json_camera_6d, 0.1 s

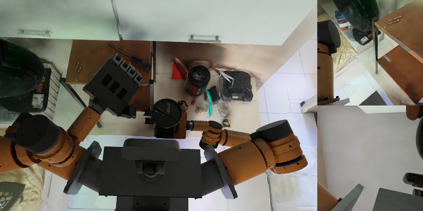R 54 33 923, 23 -25 -94, 78 -53 33, 97, tips -88 -55 162, -147 -173 141, -118 -189 143, -37 -91 43, -19 -109 35. L -136 -60 815, -31 11 94, 0 -99 12, 55, tips -94 73 150, -107 130 152, -82 147 151, -37 91 42, -19 109 35. Camera 1515, 2 -36 -93
{"right": {"position": [0.054, 0.033, 0.923], "rotation": [0.578, 0.812, -0.077, 0.783, -0.526, 0.333], "gripper": 0.097, "thumb": [-0.088, -0.055, 0.162], "index": [-0.147, -0.173, 0.141], "middle": [-0.118, -0.189, 0.143], "ring": [-0.037, -0.091, 0.043], "little": [-0.019, -0.109, 0.035]}, "left": {"position": [-0.136, -0.060, 0.815], "rotation": [-0.950, -0.036, -0.309, -0.001, -0.993, 0.117], "gripper": 0.055, "thumb": [-0.094, 0.073, 0.150], "index": [-0.107, 0.130, 0.152], "middle": [-0.082, 0.147, 0.151], "ring": [-0.037, 0.091, 0.042], "little": [-0.019, 0.109, 0.035]}}

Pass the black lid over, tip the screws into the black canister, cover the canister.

{"right": {"position": [0.094, 0.024, 0.967], "rotation": [0.552, 0.828, -0.098, 0.805, -0.498, 0.322], "gripper": 0.095, "thumb": [-0.089, -0.055, 0.162], "index": [-0.147, -0.173, 0.141], "middle": [-0.118, -0.189, 0.143], "ring": [-0.038, -0.091, 0.042], "little": [-0.019, -0.109, 0.035]}, "left": {"position": [-0.158, -0.088, 0.816], "rotation": [-0.915, 0.014, -0.403, 0.019, -0.997, -0.078], "gripper": 0.055, "thumb": [-0.094, 0.073, 0.150], "index": [-0.108, 0.131, 0.152], "middle": [-0.082, 0.147, 0.151], "ring": [-0.037, 0.091, 0.043], "little": [-0.019, 0.109, 0.034]}}
